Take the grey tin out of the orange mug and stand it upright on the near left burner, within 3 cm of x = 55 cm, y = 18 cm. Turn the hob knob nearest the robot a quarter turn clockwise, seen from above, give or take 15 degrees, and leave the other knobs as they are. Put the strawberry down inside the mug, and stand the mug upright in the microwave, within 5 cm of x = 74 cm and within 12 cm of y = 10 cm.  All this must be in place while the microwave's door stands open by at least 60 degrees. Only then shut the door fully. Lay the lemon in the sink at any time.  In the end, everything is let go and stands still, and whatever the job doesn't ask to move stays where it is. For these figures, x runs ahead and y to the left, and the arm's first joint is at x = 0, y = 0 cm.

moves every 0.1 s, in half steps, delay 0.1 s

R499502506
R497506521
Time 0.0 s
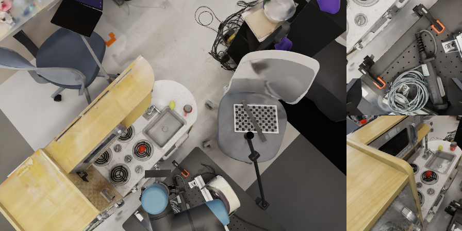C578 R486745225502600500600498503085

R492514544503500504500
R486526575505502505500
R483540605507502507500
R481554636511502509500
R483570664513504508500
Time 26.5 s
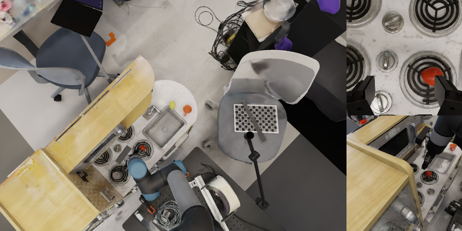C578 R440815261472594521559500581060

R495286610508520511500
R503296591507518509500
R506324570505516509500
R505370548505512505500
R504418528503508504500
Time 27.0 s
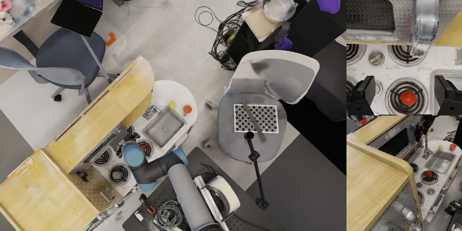C578 R439785277470591527567500574060

R502454514
R501476508
R501486504
R500492502
R500494502
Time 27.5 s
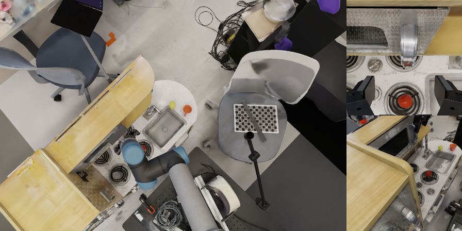C578 R439777279470591529569500572060

hold
hold
hold
R491504507500500500472
R484506516500500500472
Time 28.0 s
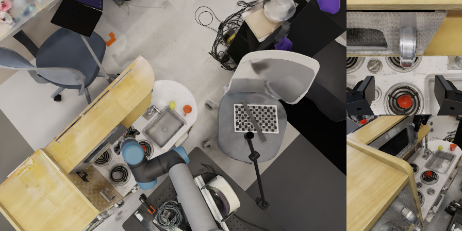C578 R439776280470591529569500572060

R475510526500498500472
R470514531
R468516533500498500481
R466516533
R466516533
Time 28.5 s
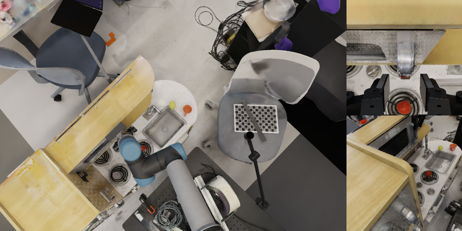C578 R436777284469591529569500572032

R471514526500500500494
R478512519500500500494
R486510512500500500482
R491508505500500500482
R494508503500500500486
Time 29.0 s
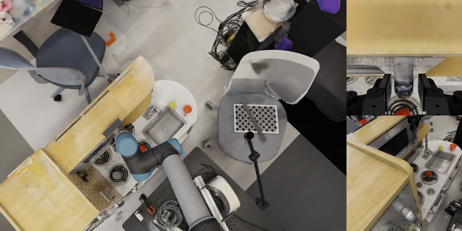C578 R433778287469591529569500572027

R494508501500500500488
R497504496500500500495
R501502492500500500495
R499502492500500500495
R499502492
R499502492
R499502492
R499502492
R506502485498504500490
R513502476498508500490
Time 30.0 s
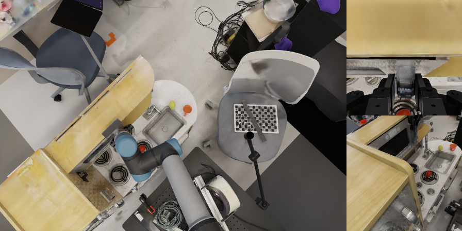C578 R433778287469590530569500572019

R516502473498510500490
R520502467498514500490
R521502463500516500490
R522502458500516500490
R524502456500518500490
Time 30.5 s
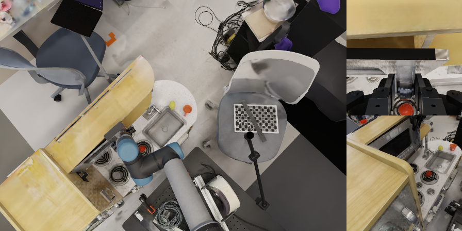C578 R436778283471591531574500567019

R524502454500518500490
R526502454498518500490
R522502458498516500490
R520502457498516500490
R518502457500518500490
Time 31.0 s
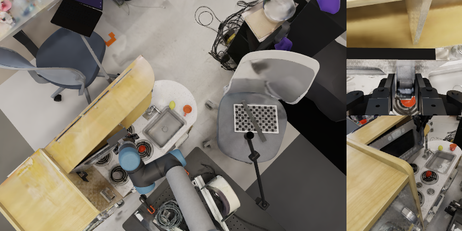C578 R440778278475591534580500560019

R520502455500518500490
R520502453500520500490
R520502453500520500490
R519502451498520500490
R516502457498516500490
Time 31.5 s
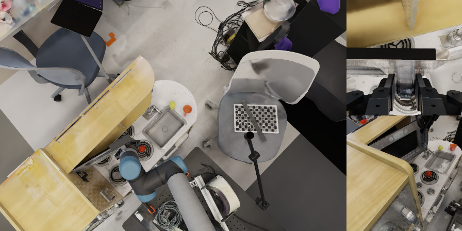C578 R443778271478591537586500551019

R516502455498516500490
R514502456500516500490
R513502452500518500490
R513502450500520500490
R513502450500520500490
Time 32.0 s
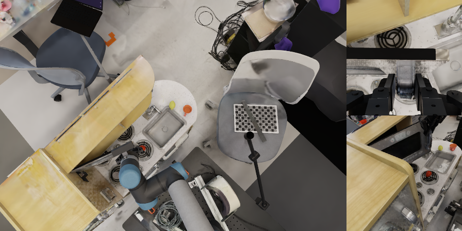C578 R446778265482591538590500543019

R513502450498520500490
R512502454498516500490
R510502454498516500490
R509502452498516500490
R507502451500518500490
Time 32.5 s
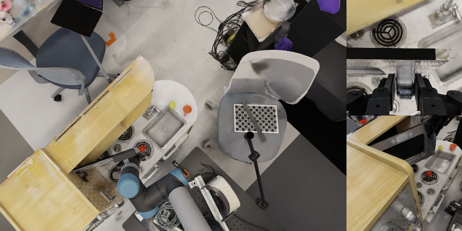C578 R448778258486591540594500533019

R507502449500520500490
R507502449500520500490
R507502449500520500490
R505502453498516500490
R505502453498516500490
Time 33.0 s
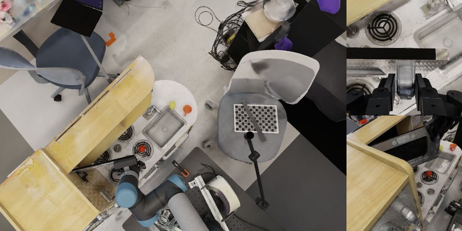C578 R449778251490590542597500523019

R503502451498518500490
R503502449498518500490
R501502449500520500490
R501502447500520500490
R501502447500520500490
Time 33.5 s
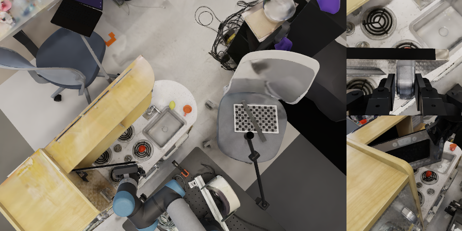C578 R450778244494591542599500513019

R501502453500518500490
R500502454498516500490
R498502454498516500490
R497502452498518500490
R495502450500518500490
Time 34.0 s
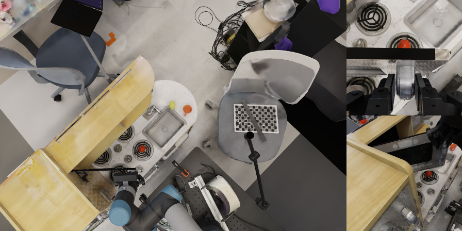C578 R450778238498591542600500504019

R495502448500520500490
R495502448500520500490
R495502452498518498490
R493502452498518498490
R491502453498518498490
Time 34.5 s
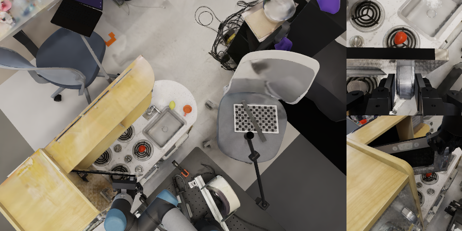C578 R449778230502590543600501493019

R491502453500518498490
R489502451500520498490
R489502451500520500490
R489502451500520500490
R490502457500518498490
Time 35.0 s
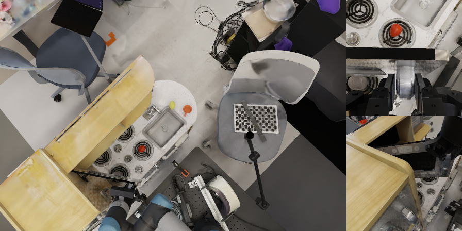C578 R448778223507591542599501483019

R490502459500518498490
R488502459500518498490
R486502458500518498490
R486502456500520498490
R484502456498520498490
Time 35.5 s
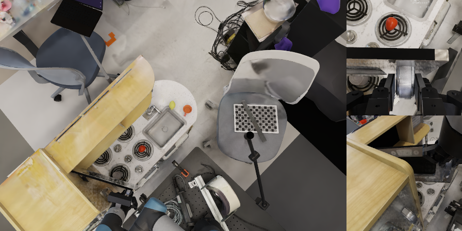C578 R446778217510591541596501474020

R483502454498520498490
R486504460498518498490
R490504471500512498520
R495504480500508498520
R499502490500504498520
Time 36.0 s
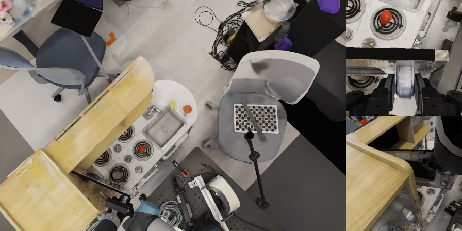C578 R443778211514591540593501465020

R501502494500502498520
R502502498500500498516
hold
hold
hold
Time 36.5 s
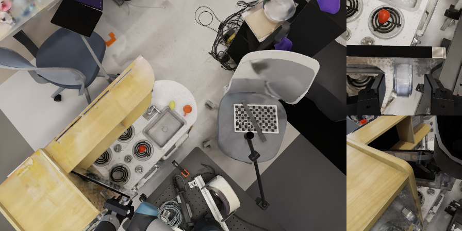C578 R443778209515591539593500464040

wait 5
R500488500500502500510
R500476500500502500510
R500464500500502500510
R500456500500500500510
R502450500
R502448500
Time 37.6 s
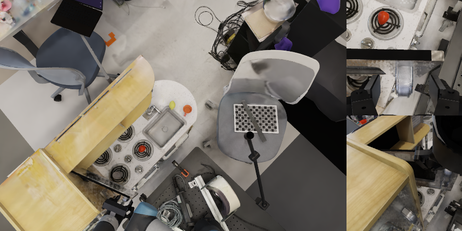C578 R443775210516591539593500463049

R502448500
R502446500
R502446502500500500511
R503448506500500500511
R505448507500500500511
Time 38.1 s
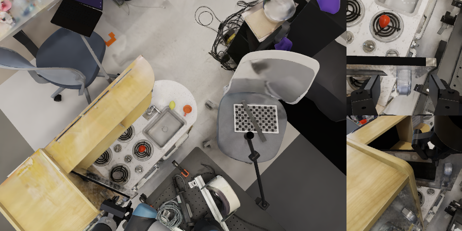C578 R443767210516591539593499464049

R505448509500500502511
R506448511
R506448511
R506448511
R506448511
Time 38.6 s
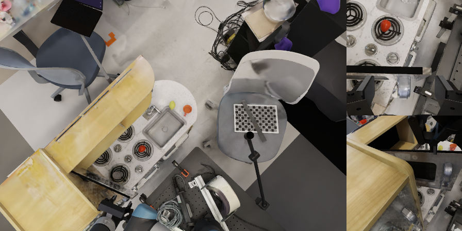C578 R443760211516591539593500464060

R506448511500502500510
R508448511500502500510
R508448511500502500510
R508448511500500500510
R508448513
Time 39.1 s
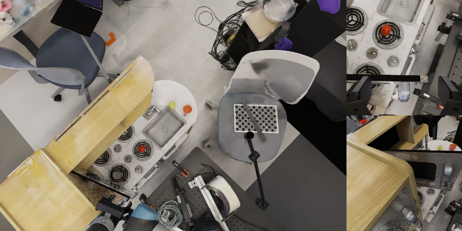C578 R444753213516591539593499463068

R506448513
R506448513
R506448511
R505460507
R505472505
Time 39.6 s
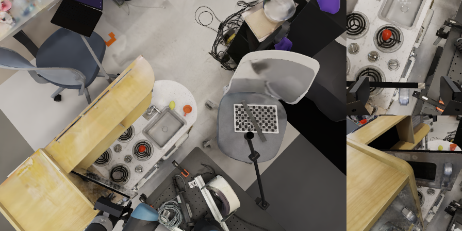C578 R445746215516591539593499464070

R504482501
R504490499
R502494500
R502494500
R502496500
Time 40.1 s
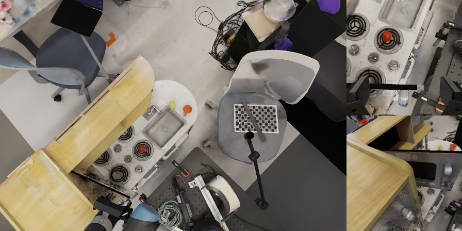C578 R445743215516591539593499464070

hold
hold
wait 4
R493514509498502500500
R477548536494506501500
R456602575486512504500
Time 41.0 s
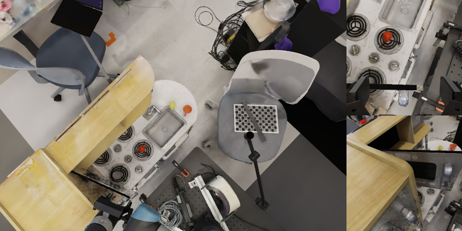C578 R445743216516591539593500463070

R437668624479518507500
R433738669471524510500
R447704643477520507500
R461750665473524510500
R479690622479518509500
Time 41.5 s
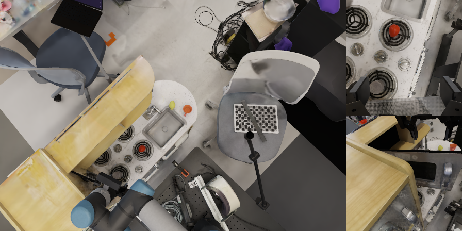C578 R437766233515595528589499455070

R494740644475522512500
R503686607481516509500
R520740626476522514500
R521686594481516511500
R539732608478520515500
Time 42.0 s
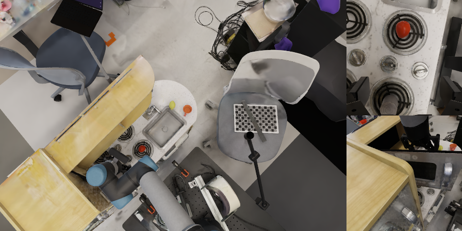C578 R435797253512598516584498446070

R558758607478524519500
R552712584482520515500
R563718576482520517500
R563694558484518514500
R555662543488514512500
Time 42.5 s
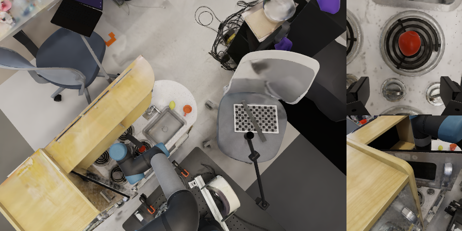C578 R442830268505600505578499438070

R542616526491510509500
R526574512495506505500
R517542504496504503500
R508524499
R506514497
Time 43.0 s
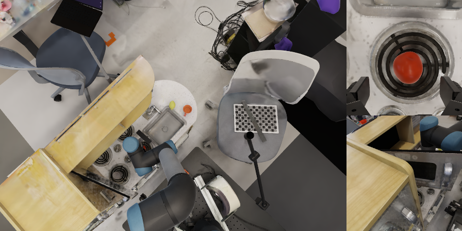C578 R447846273500600501575500434070

R504510497
R502508498
R502506498
hold
hold
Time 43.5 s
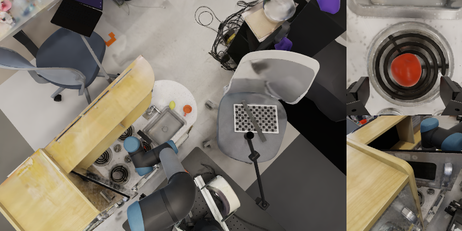C578 R448848272500600500575500434070

hold
hold
R500510500500500500490
R500522500500500500490
R502532502500500500490
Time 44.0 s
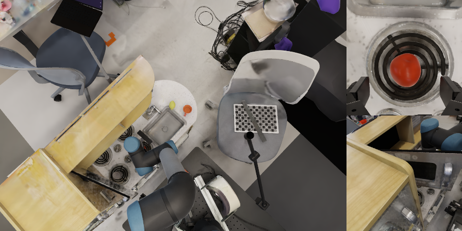C578 R448848272500600500575500434070

R502540502
R502544502
R503546504
R503548504
R503542504
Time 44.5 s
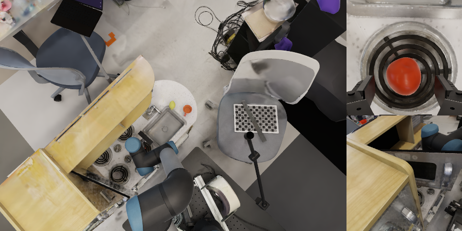C578 R449854272500600500575499433060

R501530504500500500460
R501520504500500502460
R499510504500500502460
R499504504
R499500504500500500460
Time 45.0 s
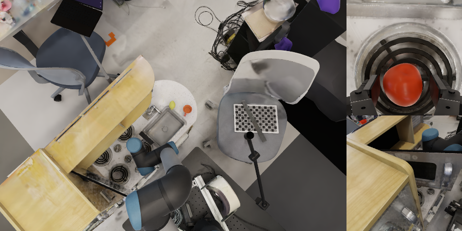C578 R449859272500600499575500433043

R499500504500500500464
R500500502500500500466
R500500502500500500466
R500500502500500500467
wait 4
R500488502
R500476502
R500464502500504500490
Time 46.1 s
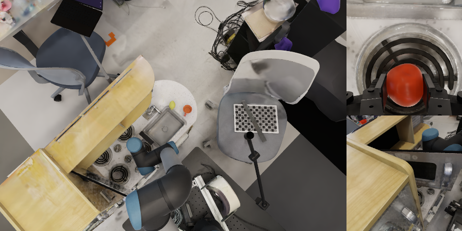C578 R449859272500600499574500433033

R500454502502508500490
R500448500502512500490
R500446500502514500490
R500444500500516500490
R500444500500516500490
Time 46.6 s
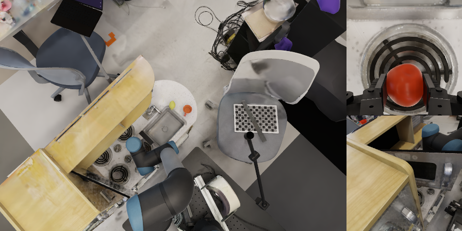C578 R449853272500600500572500430033

R498444500500518500490
R498450500500516500490
R498462500500512500490
R500474500500506500490
R500482500
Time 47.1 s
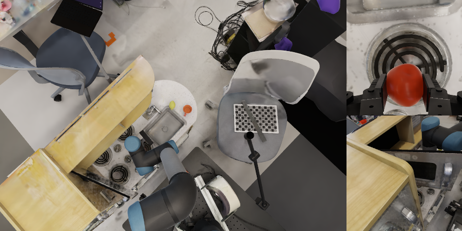C578 R449846272500600499566500424033

R498488500
R498490500
R498492500
R498492500
R498494500
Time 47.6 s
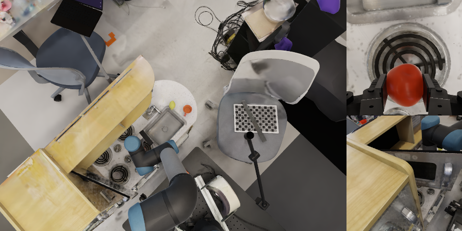C578 R449845272500600499565499424033

hold
hold
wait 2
R513502520
R549504578500502500490
R607504657
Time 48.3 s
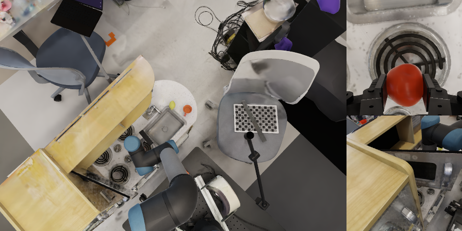C578 R449844273500600500565500424033

R681506737500504500490
R665506707
R631506655
R678508677
R741508704500504500490
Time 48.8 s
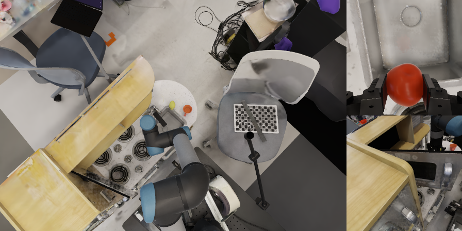C578 R468844300500600500564500423033

R714508674
R668508628
R698508628
R715508621
R682508600
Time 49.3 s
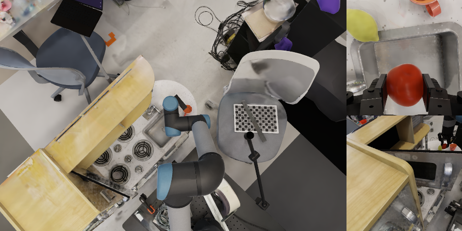C578 R497844323500600501563501422033

R663508580498502500490
R608508549
R569508529
R538508515
R521508507
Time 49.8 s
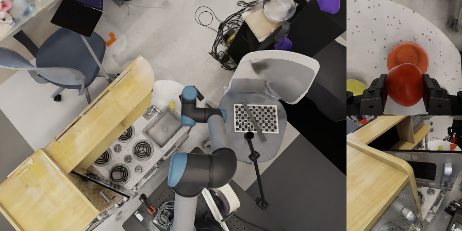C578 R518844335500600500562500422033

R510508503
R502506500
R495504497
R493502497
R492500497
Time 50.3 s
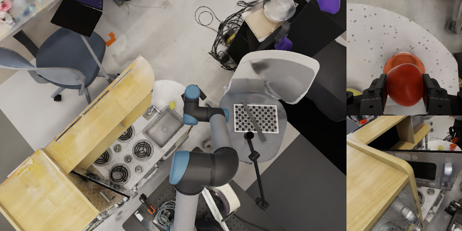C578 R521845336500600500562500422033

R493498497
R493498497
R496498499
hold
hold
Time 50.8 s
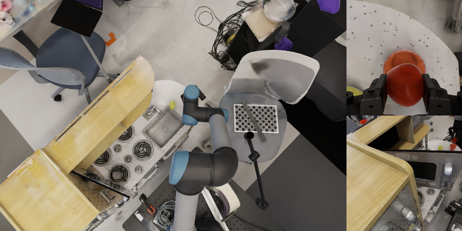C578 R520845335500600499562500422033

R500496502
R502496502
R500508502
R500520502
R500532500
R500544498
R500552498
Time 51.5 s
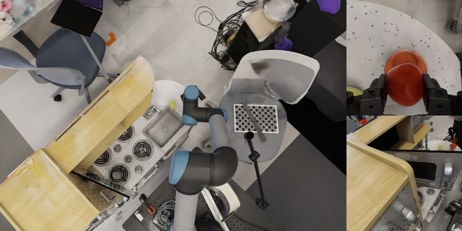C578 R520846335500600500562500422033

R499556496
R497556496
R497552496
R498540498500500500515
R500528498500500500515
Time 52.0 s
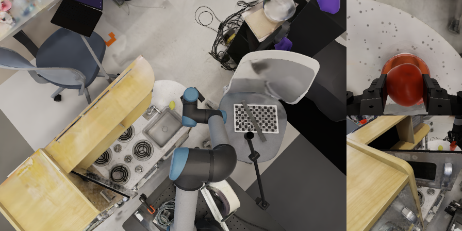C578 R519853335500600500562500422033

R500520498500500500515
R500514498500500500515
R500512498498500500514
R500510498
R500508498
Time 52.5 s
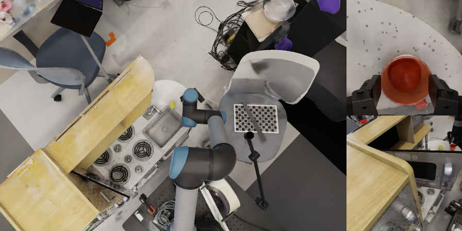C578 R519855335500600501562501422048

R500506498
hold
hold
hold
hold
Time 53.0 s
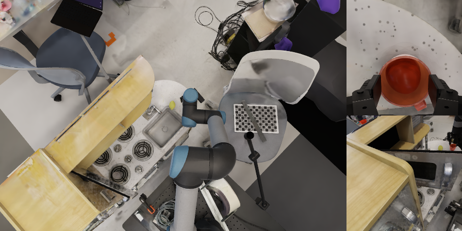C578 R519857335500600499562500422048

hold
R500486502502500500527
R500474502502500500527
R500462502502500500527
R500452500500500500527
R500448500500500500518
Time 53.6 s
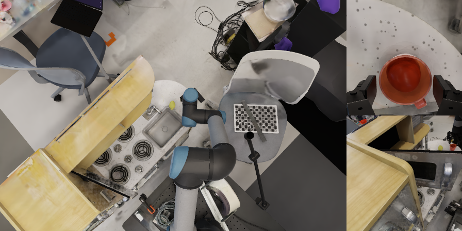C578 R519855335500600500562500422064

R500446500
R500444500
R500444500
R500456500
R500466500
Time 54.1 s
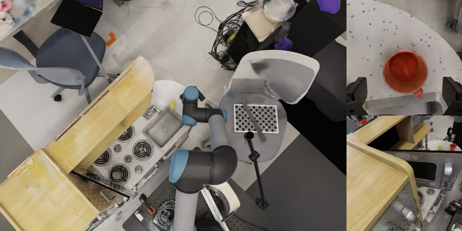C578 R519848335500600499562500422075

R500478500
R500486500
R500490500
R500492500
R500492500
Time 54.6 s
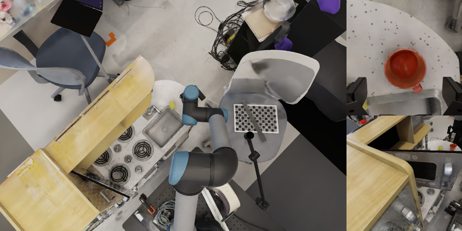C578 R519845335500600499562500422075

R500494500
hold
hold
hold
hold
